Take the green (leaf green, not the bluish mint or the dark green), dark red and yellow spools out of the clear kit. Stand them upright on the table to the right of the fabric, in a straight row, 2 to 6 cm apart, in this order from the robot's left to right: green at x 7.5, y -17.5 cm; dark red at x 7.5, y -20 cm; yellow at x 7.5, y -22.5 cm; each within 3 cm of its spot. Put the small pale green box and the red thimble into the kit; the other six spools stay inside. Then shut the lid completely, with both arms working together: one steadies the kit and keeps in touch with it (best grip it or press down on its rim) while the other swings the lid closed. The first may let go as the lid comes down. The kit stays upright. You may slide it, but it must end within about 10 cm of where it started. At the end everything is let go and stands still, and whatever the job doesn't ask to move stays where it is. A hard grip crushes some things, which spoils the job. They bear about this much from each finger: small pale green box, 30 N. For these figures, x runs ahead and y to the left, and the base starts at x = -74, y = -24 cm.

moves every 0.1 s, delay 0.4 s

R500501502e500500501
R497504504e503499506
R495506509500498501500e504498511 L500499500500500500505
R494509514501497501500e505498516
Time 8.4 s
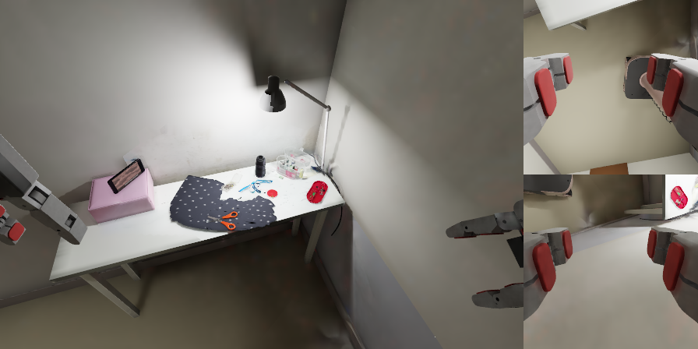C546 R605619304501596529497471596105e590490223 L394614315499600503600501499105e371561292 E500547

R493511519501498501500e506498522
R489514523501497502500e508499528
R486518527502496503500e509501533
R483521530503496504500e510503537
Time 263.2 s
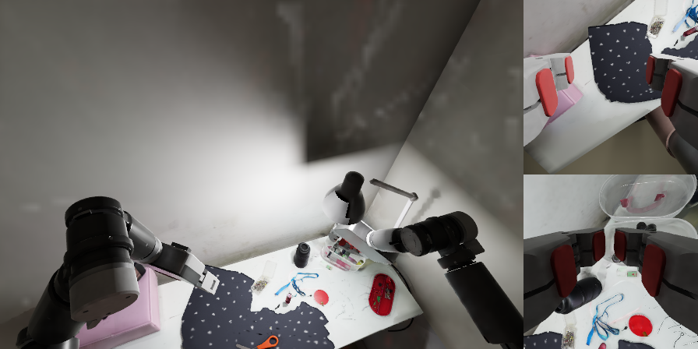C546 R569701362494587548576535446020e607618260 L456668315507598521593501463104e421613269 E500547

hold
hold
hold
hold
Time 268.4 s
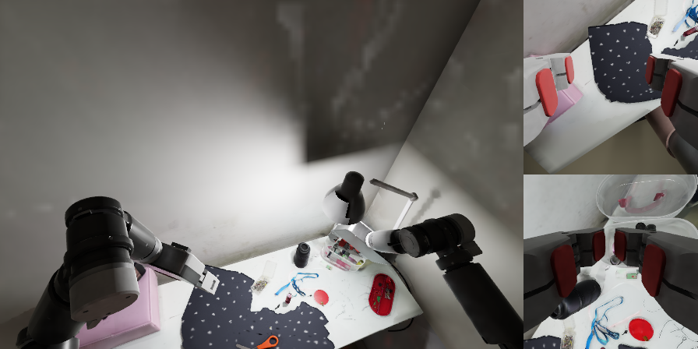C546 R570703363495587549576535445020e607618260 L456668315507598521593501463104e421613269 E500547

R500502500
R500502500
R500502500
R500502500
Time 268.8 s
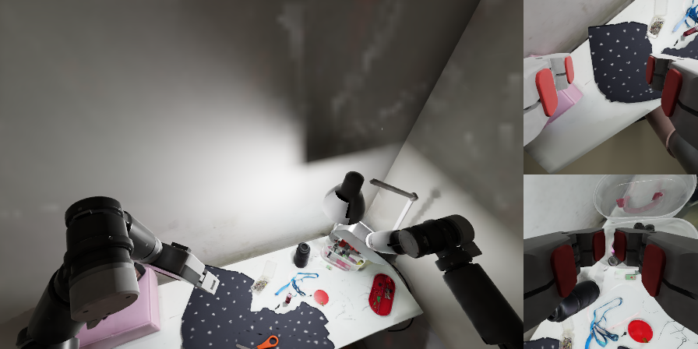C546 R571704363495587549575535444020e607618260 L456668315507598521593501463105e421613269 E500547

R500502500
hold
hold
hold
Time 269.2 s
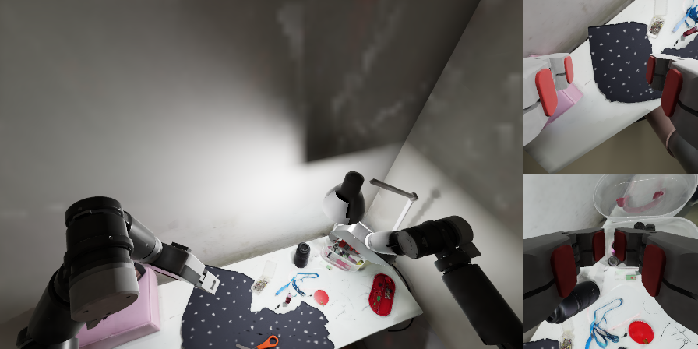C546 R571705363495587549575535444020e606619260 L456668315507598521593501463105e421613269 E500547

hold
hold
hold
hold
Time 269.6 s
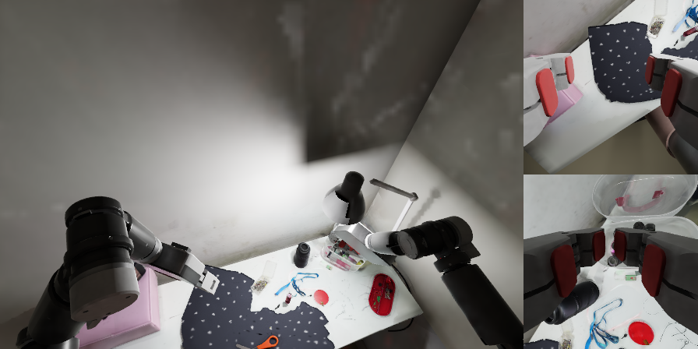C546 R571705363495587549575535444020e606619260 L456668315507598521593501463105e421613269 E500547

hold
hold
hold
hold
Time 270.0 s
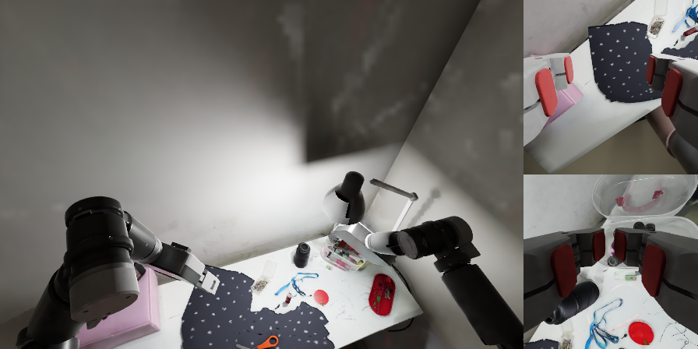C546 R571705363495587549575535444020e606619260 L456668315507598521593501463106e421613269 E500547

hold
hold
hold
hold
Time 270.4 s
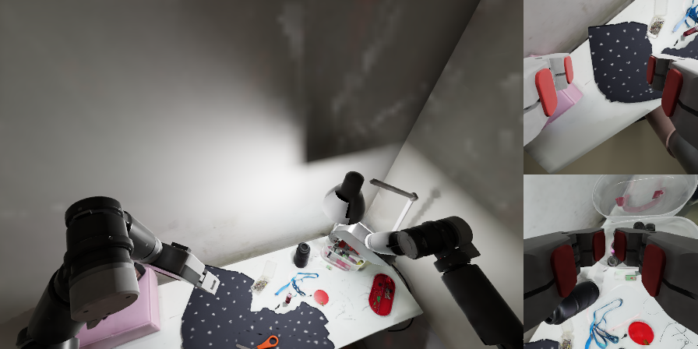C546 R571705363495587549575535444020e606619260 L456668315507598521593501463105e421613269 E500547

hold
hold
hold
hold
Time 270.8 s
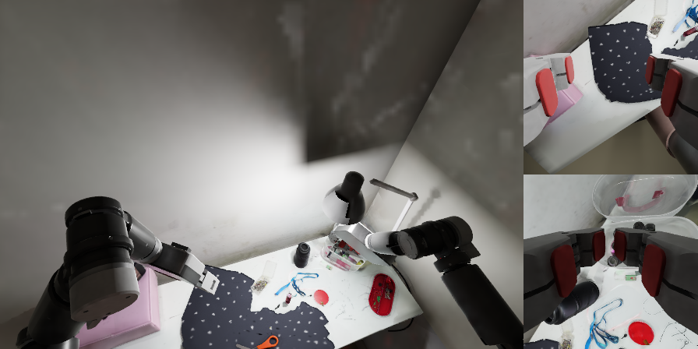C546 R571705363495587549575535444020e606619260 L456668315507598521593501463104e421613269 E500547

hold
hold
hold
hold
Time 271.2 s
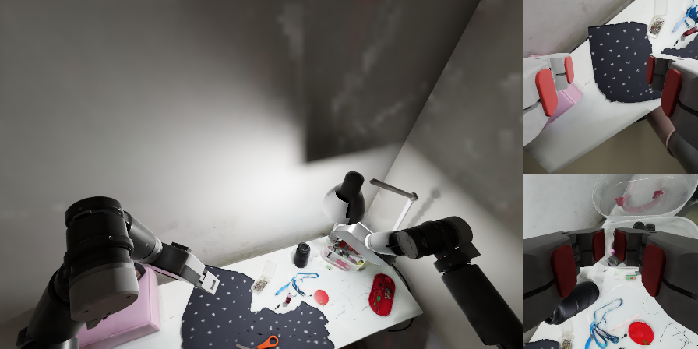C546 R571705363495587549575535444020e606619260 L456668315507598521593501463105e421613269 E500547

hold
hold
hold
hold
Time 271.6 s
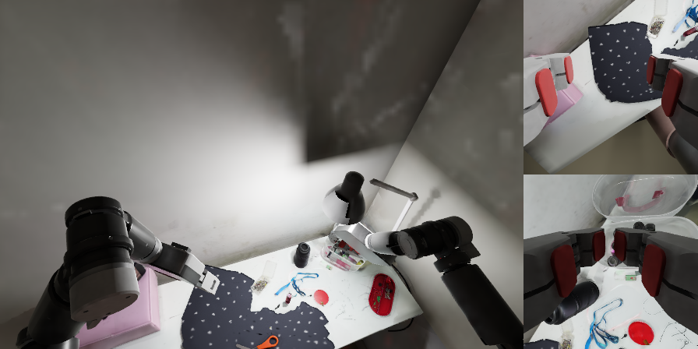C546 R571705363495587549575535444020e606619260 L456668315507598521593501463105e421613269 E500547

hold
hold
hold
hold
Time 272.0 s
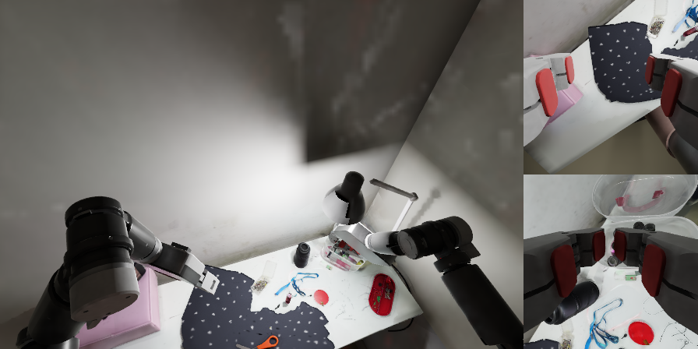C546 R571705363495587549575535444020e606619260 L456668315507598521593501463105e421613269 E500547

hold
hold
hold
hold
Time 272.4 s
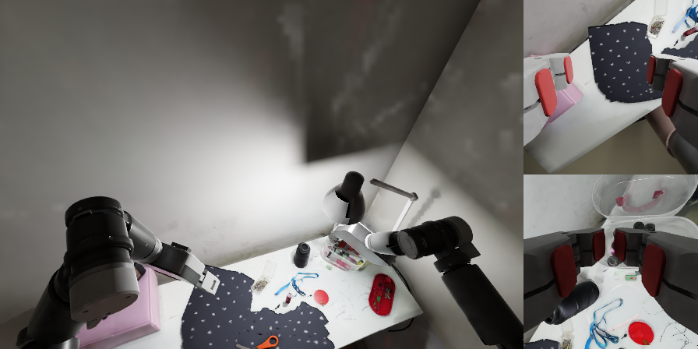C546 R571705363495587549575535444020e606619260 L456668315507598521593501463105e421613269 E500547

hold
hold
hold
hold
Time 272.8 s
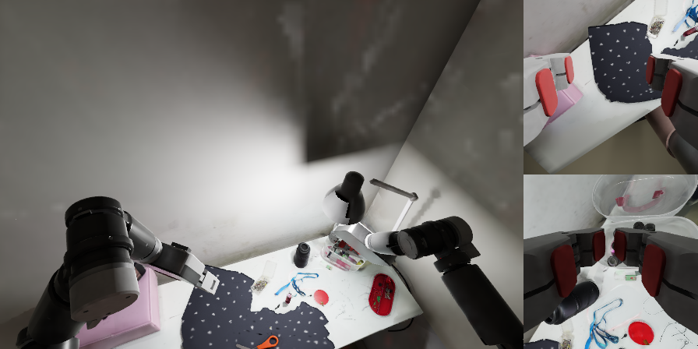C546 R571705363495587549575535444020e606619260 L456668315507598521593501463104e421613269 E500547

hold
hold
hold
hold
